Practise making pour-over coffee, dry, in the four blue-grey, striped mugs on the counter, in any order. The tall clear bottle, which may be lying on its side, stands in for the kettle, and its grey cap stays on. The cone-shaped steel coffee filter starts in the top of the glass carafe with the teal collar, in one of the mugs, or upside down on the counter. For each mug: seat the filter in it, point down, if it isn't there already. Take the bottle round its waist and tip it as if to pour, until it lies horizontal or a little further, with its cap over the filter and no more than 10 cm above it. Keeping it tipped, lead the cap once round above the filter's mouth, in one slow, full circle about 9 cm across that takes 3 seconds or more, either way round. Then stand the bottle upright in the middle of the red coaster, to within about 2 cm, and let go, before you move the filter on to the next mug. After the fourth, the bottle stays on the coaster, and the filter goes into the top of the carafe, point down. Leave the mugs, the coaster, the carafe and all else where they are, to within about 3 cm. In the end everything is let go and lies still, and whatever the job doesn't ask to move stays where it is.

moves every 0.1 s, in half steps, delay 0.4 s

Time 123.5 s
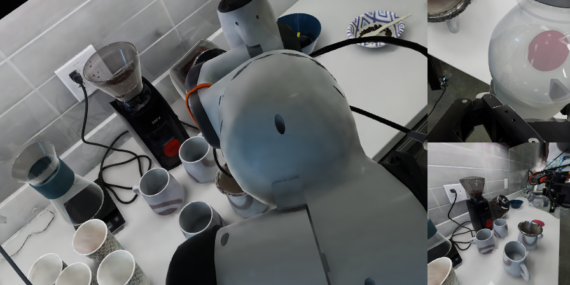C548 R488674384514599501532494595061e493572270

R506488490481496449490
R510488497483498459490
R511490503488500472490
R513490507491502482490
R511490508494502488490
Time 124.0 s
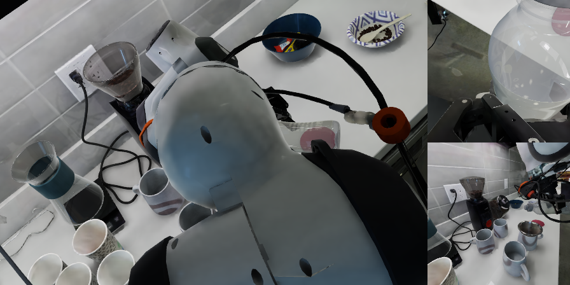C548 R486671376552585489525498597061e485574274

R511490508495502491490
R510492506495500491490
R510492506495500491490
R507496505496500493490
R503500505
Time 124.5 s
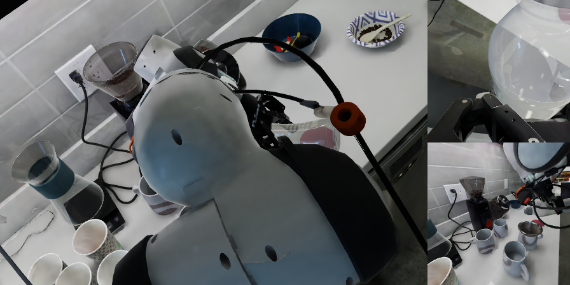C548 R486671375561578486524499597061e480577278

R502500504
hold
hold
hold
hold
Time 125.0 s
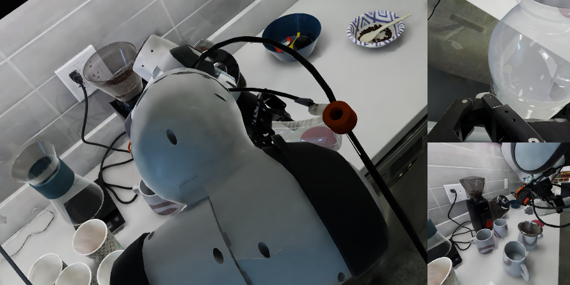C548 R487670375564576484524499597061e479577279

hold
hold
hold
hold
hold
R491500500
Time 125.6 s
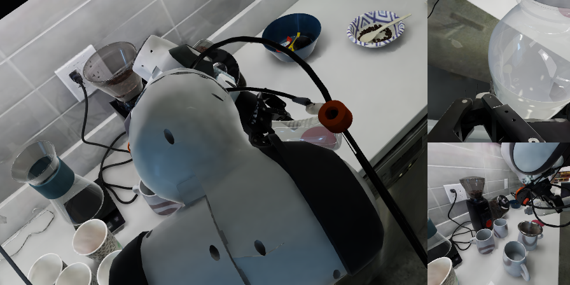C548 R487670376564575484524500597061e478578279

R483500502
R469500500
R457500500
R452502493
R446504487
R446508478
R447510471500508500490
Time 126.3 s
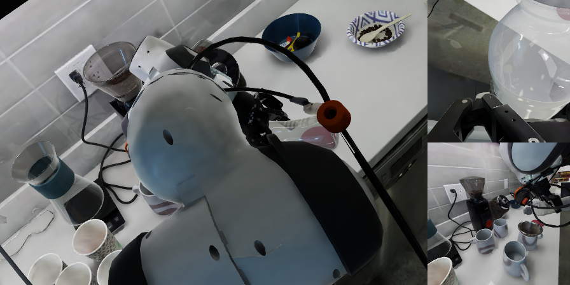C548 R485669376564575485523500597061e478578279

R452512464500508500490
R458510458502508499490
R466510452503508501490
R473510444503508501490
R485510436502506504490
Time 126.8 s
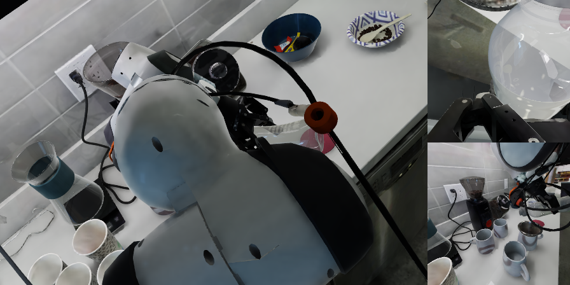C548 R478668373564575486521501598061e477578279

R494508431502506504490
R506508429502506504490
R514506430502506504490
R523508434504506503490
R530506440504504503490
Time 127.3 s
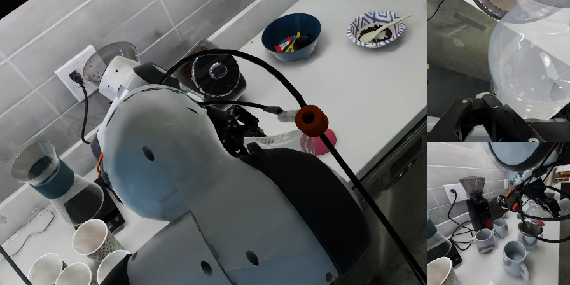C548 R473669367566574485522501598061e477577276

R536506448
R542508456505502502490
R546510467505502502490
R551512476506502504490
R551514490506502504490
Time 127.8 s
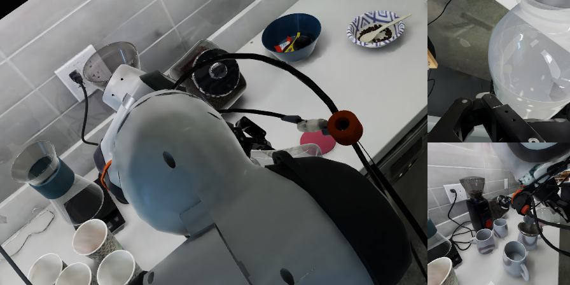C548 R477669358565574483523502597061e482574271

R551514499506502504490
R548516509505502504490
R544516516505500504490
R540516525
R534514532
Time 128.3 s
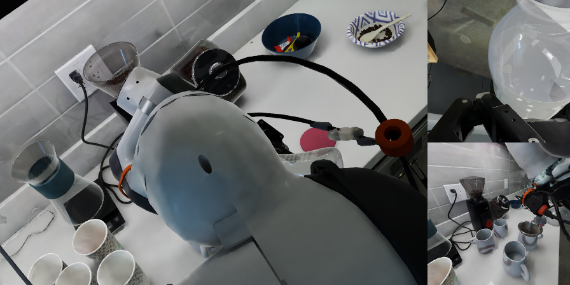C548 R485668354565574483524502597061e488572266

R527514540
R522514547
R512512554
R505512563
R494514566
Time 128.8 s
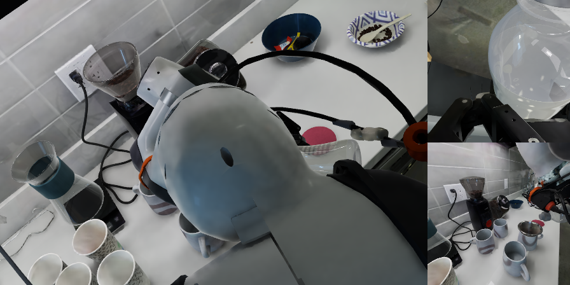C548 R493668358564575483524501597061e490571267

R486514565
R476516562
R467518558
R458518551
R455516543
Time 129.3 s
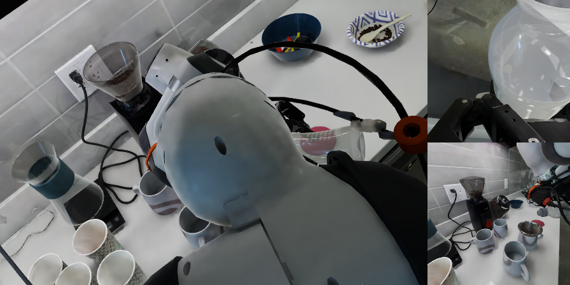C548 R496668365564575485523500597061e488573270

R463514533
R464512523
R464512514
R466510508
R467510506
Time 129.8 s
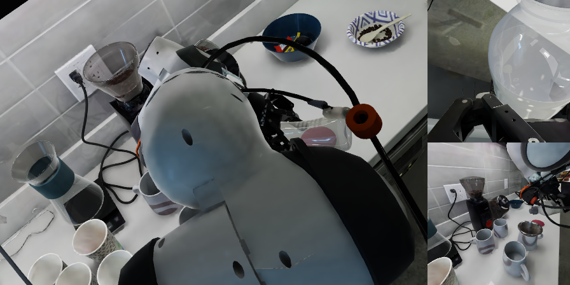C548 R491668373565575486522499597061e482576276

R473508505
R474508502
R473510500
R470510498
R474510498
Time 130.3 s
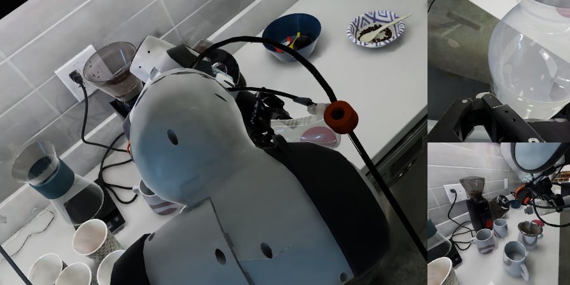C548 R487669376565575486522499598061e479577279

R479510498
R483510497
R486510498
R488508499
R494504501
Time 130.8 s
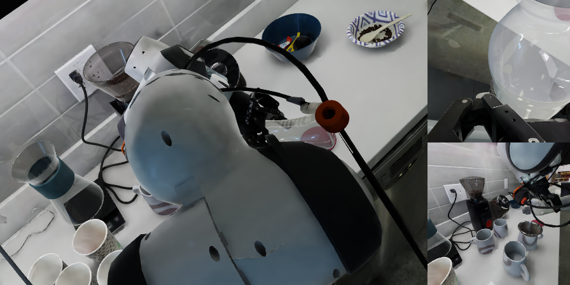C548 R484669376565575486522499598061e478578279

hold
hold
hold
hold
hold
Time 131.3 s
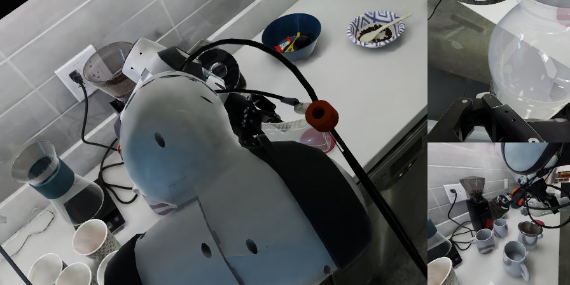C548 R482670376564575484523501597061e477579280

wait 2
R501502502503502505490
R504504507504502512490
R506508517507500528490
R510510529512500541490
R517512538518498556490
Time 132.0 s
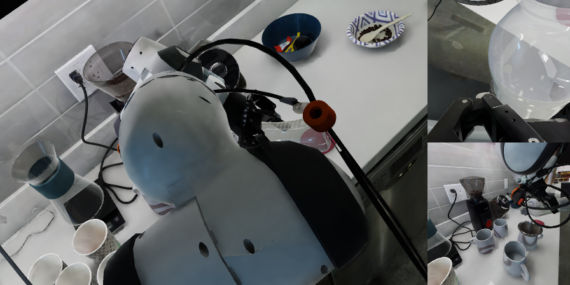C548 R482670376564575484524500597061e477579280

R525514539520498566490
R526514538522496574490
R525514535523496576490
R521514532526496577490
R519514533527498574490
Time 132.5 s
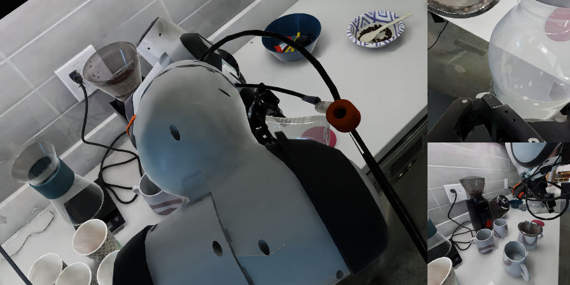C548 R482672382548587487528499596061e480578280

R517516534527498574490
R518514536528498571490
R519514537529500570490
R523514540528500569490
R526518543528502567490
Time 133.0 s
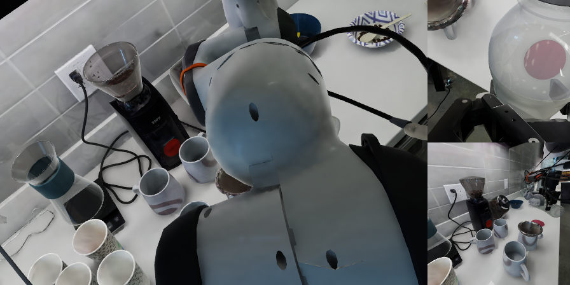C548 R486674391501600499530500595061e491574276

R531522547526502563490
R529524544524502560490
R528522546523502558490
R525528544520500548490
R523536540517500541490
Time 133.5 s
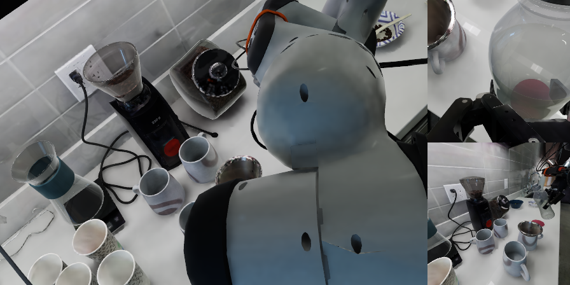C548 R488676398453587516532500595061e496575279

R516544532513500529490
R513548525508498520490
R510544515505498511490
R509538509
R509524504
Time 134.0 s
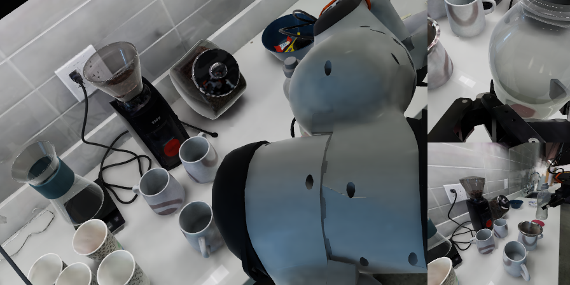C548 R492679405426562527535501594061e499581290

R508514503
R510508502
R511506499
R513508498
R512508496
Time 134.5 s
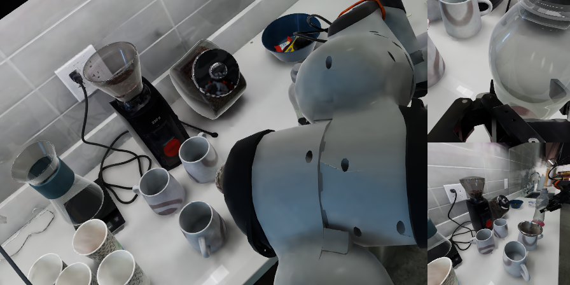C548 R492685407422556528534500594061e500585296

R512508496
R507506496
R504504498
hold
hold
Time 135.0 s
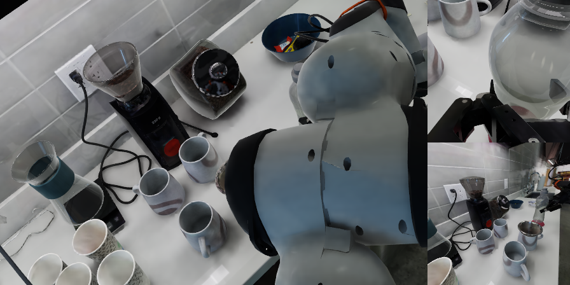C548 R492686408422556528534500594061e500586297

hold
hold
hold
hold
R499506498
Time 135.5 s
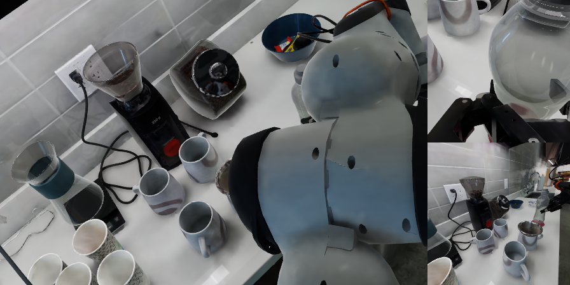C548 R493686408422556528534500594061e501586297

R499510498
R499518498
R500522500
R500524500
R501520502
R499518503
R500518504
R501512506
R501510506
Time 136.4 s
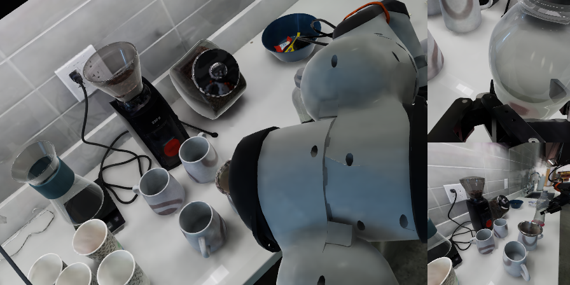C548 R493689407422556527533500594061e501587298

R501510506
R501510506
R501510506
R500510504
R500510504
R500510504
R500510504
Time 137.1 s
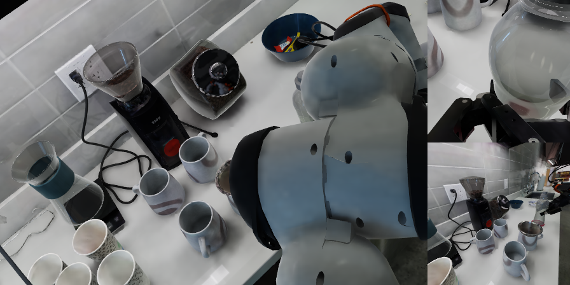C548 R493690407422556527533500594061e501587299

R500510504499502498527
R501510502499502498527
R501510502499502498527
R502508504499502498520
R502500504502502499510
R502494504
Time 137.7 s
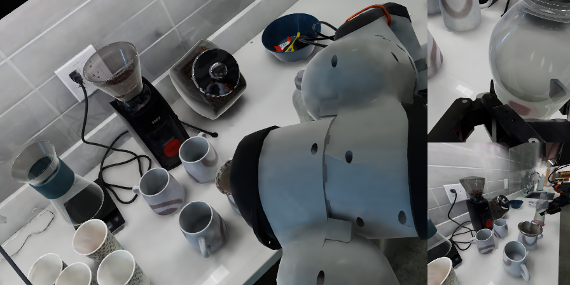C548 R493691407421555528534500594065e501587299

R501492502
R500492500
R499492498
R499494498
R498494496
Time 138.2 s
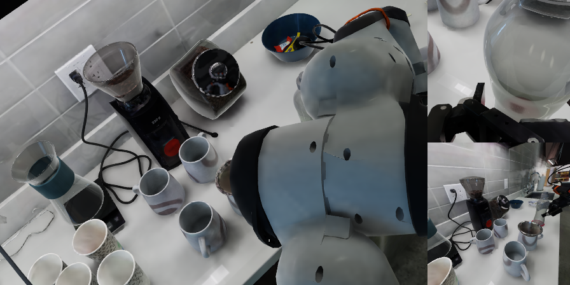C548 R493693407422556528534500594088e501588300

R498494496
R498496496
R507492492
R515488490
R536476482
R552466474
R567448459497496499500
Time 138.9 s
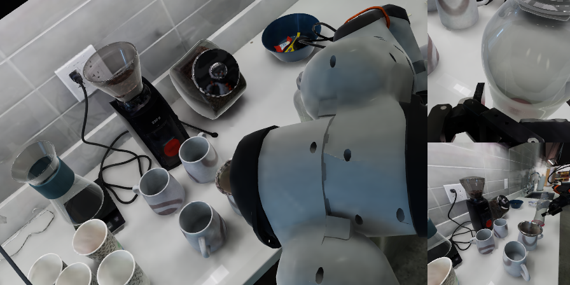C548 R493692408422556529534499594088e501588299

R575436446497494499500
R564420427499490494500
R548410415501488488500
R519398392506484481500
R494390375510482475500
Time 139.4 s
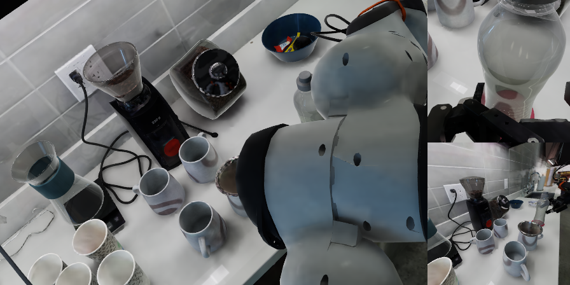C548 R501686407423556531535497593088e503586296

R472388362513480469500
R459388355518478464500
R441400350522476460500
R428414350525474458500
R406444357529472451462
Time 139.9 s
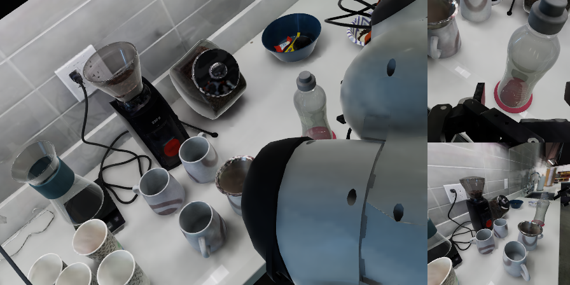C548 R510669393428563528526488596088e506577279

R392468364532470448462
R381508386533470445466
R378538403533472445476e480534355
R381574431529474447486e475524407
R387598450526476451495
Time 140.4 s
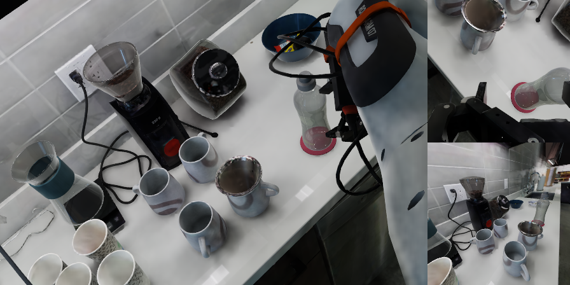C548 R499651371443577528502468595079e508570242

R401612474522480455500
R407616489518482461500
R423606503512486471500
R438596514507488478500
R461576520503494487500
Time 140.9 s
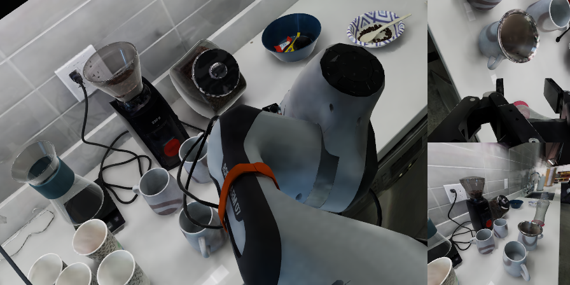C548 R474658357464586537471453583050e505574220

R476560524498498492500
R487538518
R489522514
R490510512
R489504510
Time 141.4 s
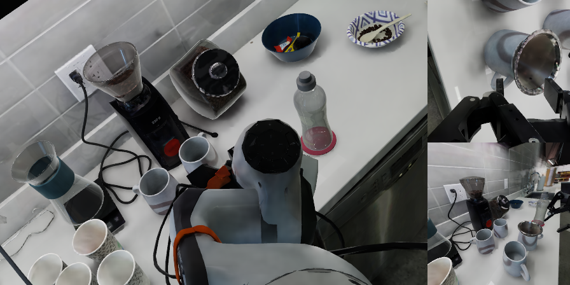C548 R461674357475587542457451576050e501571227

R489504510
R488506508
R490506507
R494506505
R497504504
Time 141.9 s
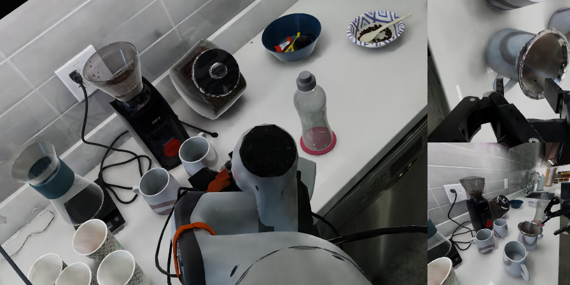C548 R461678358476587542456452576050e500570231

hold
hold
hold
hold
hold
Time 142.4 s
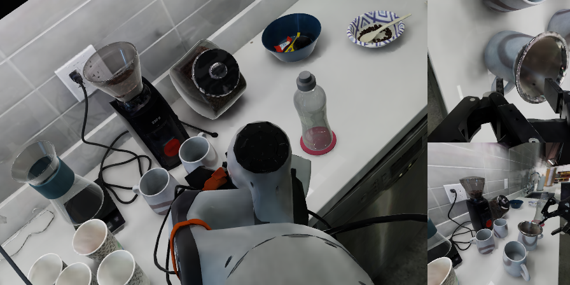C548 R459678359476588541456453576050e499570233

hold
hold
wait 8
R503502496
R503502496
R500506500
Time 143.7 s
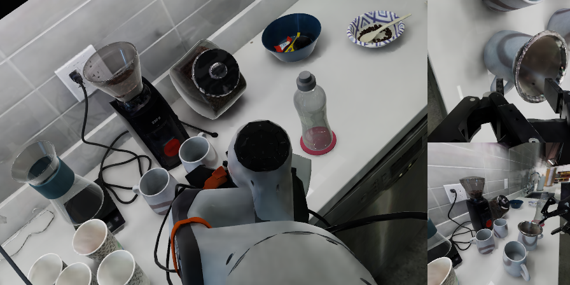C548 R459678359476588541456453576050e500570234

R498510501
R494518505498498496500
R491524509
R488534515497500495500
R484542522497500495500
R483542529
R484542535
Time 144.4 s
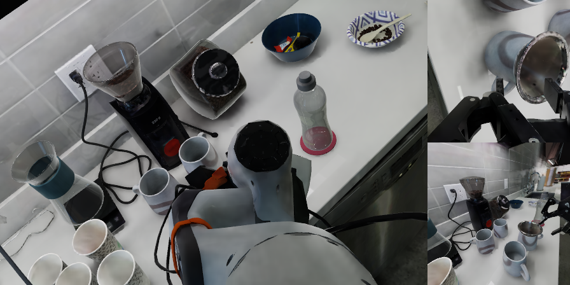C548 R459679359476588541456453576050e500570234

R483540538
R483540538
R482536534
R483532533
R486526530
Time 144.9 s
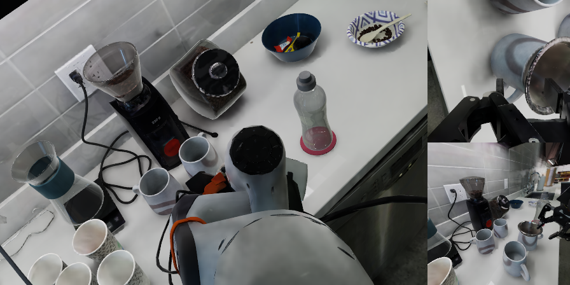C548 R458685359478590538454456577050e498569240

R489520526
R491514522
R493510522
R494506519
R494504519
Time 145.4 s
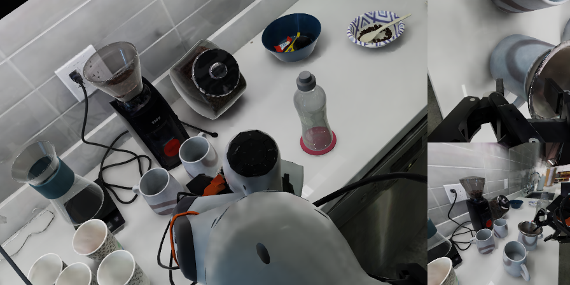C548 R457690362479590538453457577050e496569247

R495506516501500502460
R497506513500500500460
R499504507500500500460
R500502504500500500463
R502498499500500500473
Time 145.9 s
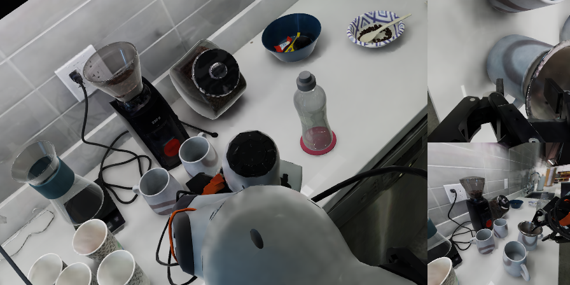C548 R456691363479590539455456577048e495569249

R502498499500500500483
R501496497500500500485
R501496497500500500485
R501496497500500500485
hold
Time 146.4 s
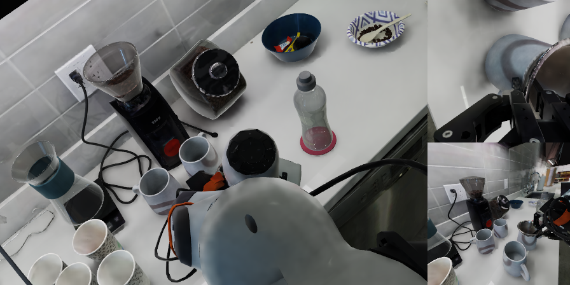C548 R455692365479590539455456577015e495569252

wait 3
R501492497
R501486497
R501466497
R501448497
R503422496
R504404495
R505402493
R507408492
R508430489
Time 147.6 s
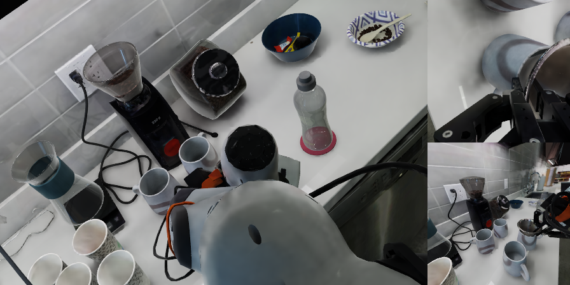C548 R455688365478589539454455577015e495569249

R509452491
R507476492498504496490
R508492494495504496490
R507502496495504496490
R508504498495504496490
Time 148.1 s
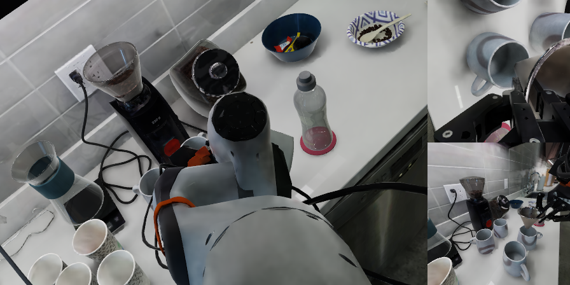C548 R455671365476589540454454576015e497569237

R508504498496504497490
R508504498496504497490
R506502499
hold
hold
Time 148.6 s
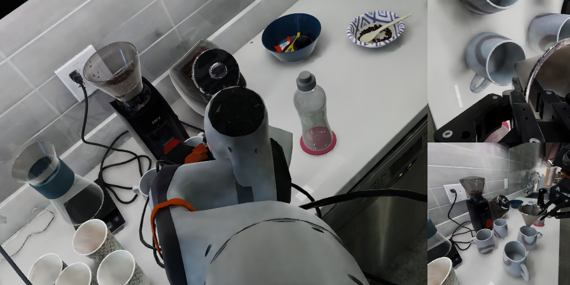C548 R455668365477589540454454576015e498570234

hold
hold
hold
R489498492500492500490
R479498486500484500490
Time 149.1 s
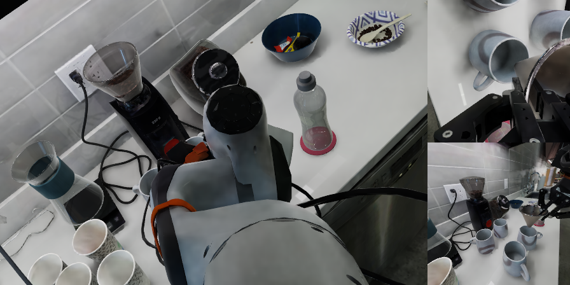C548 R456669365478590539455456577015e498570234

R453492470501464502490
R430486455503448505490
R406482440502432508490
R396480432503424510490
R405484437503430510490
R419492447503438510490
R446504465502458508490
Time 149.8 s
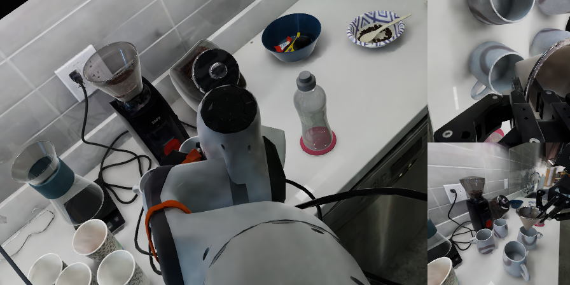C548 R450668361473590534442457569015e499570234

R464516478502472508490
R478532489501482506490
R486548494501488506490
R492568497502492504490
R494582501502496504490
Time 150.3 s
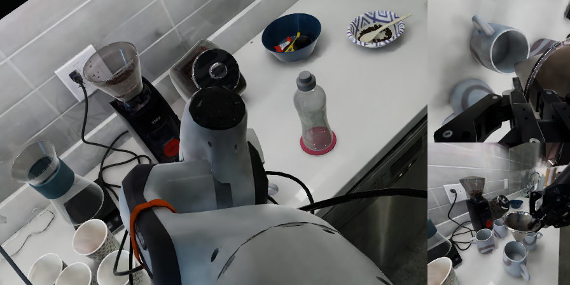C548 R435667351461589523423455544015e504570234

R495592503
R495598503
R496588505505498502490
R498578505505498502490
R500558504
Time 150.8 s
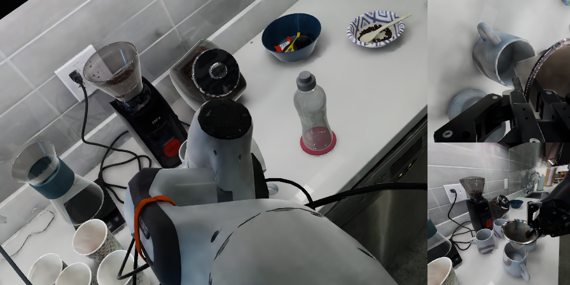C548 R434675350459589519421454541015e503569239

R502542504
R504526503
R504516503507500501490
R504512503507500501490
R504510503
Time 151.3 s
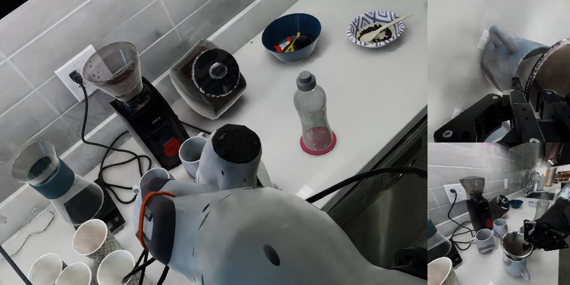C548 R433688350458589519421454540015e500569248

R505512502
R507512501
R506512499
R504508498
R502504499
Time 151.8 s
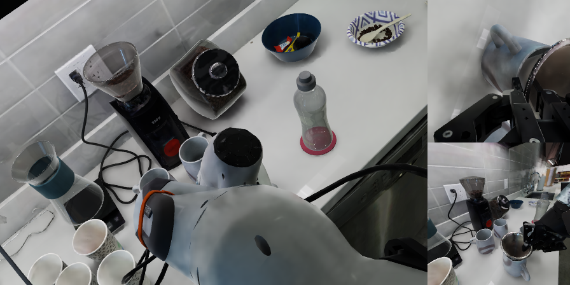C548 R433689350457588520421453540015e499569249

hold
hold
hold
R500500500498500501521
R500500500498500501521
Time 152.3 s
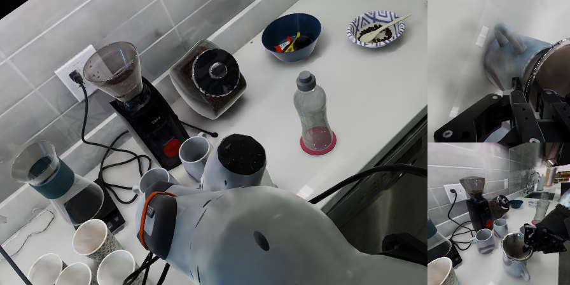C548 R433690350457588521421452539015e499569250

R500500500500500500521
R500500500500500500512
hold
hold
hold
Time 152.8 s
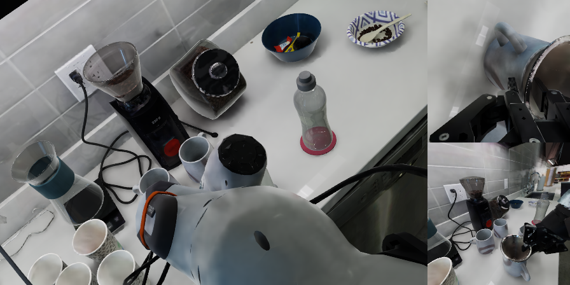C548 R433691350457588521421452539028e499569250

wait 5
R503490496
R506482495
R522464491498502501500
R536448486496504502500
R570440482489514510500
R596436480486524516500
R629448481479538524540
R651462483473550532540
